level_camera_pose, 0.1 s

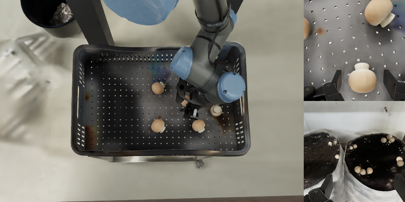R 298 520 1004, -4 54 84, 100 1 4, 88. L 95 1234 233, -32 94 6, 18 0 98, 64. Camera 1892, -1 98 19, 100 1 0
R575630501496554584600501504088 L524808308468594506518500598064

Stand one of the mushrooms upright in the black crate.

L524808308468595506518500598024
